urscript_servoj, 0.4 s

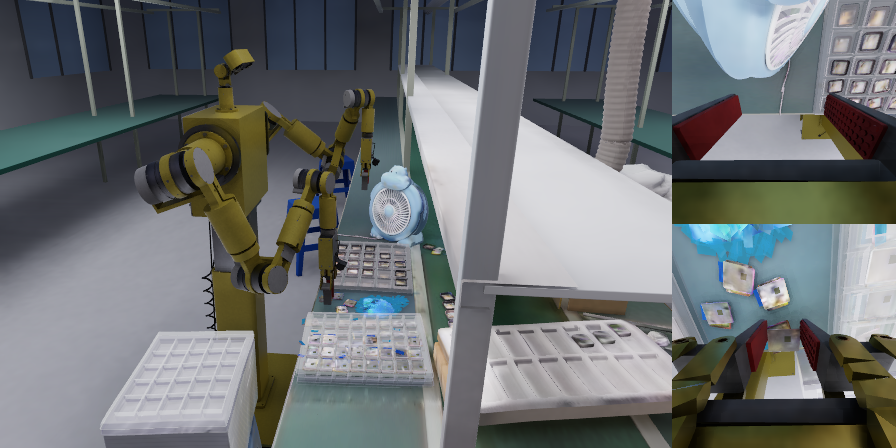R joints -70 99 -149 116 17 -134 -107, 333 -190 53, 1 -1 -100, -5 -100 1, 36. L joints -138 -71 116 -116 -59 143 -57, 406 426 218, -2 0 -100, -1 -100 0, 83. Camera 492 -1495 761, -10 93 -34, 99 11 0
servoj([-1.2153, 1.7353, -2.5940, 2.0278, 0.2930, -2.3320, -1.8629]) # right
rq_move(144) # right
servoj([-2.4036, -1.2472, 2.0227, -2.0172, -1.0291, 2.4902, -0.9954]) # left
rq_move(0) # left

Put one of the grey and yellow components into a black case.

servoj([-1.1330, 1.7256, -2.5744, 2.0161, 0.3929, -2.3402, -1.8202]) # right
rq_move(158) # right
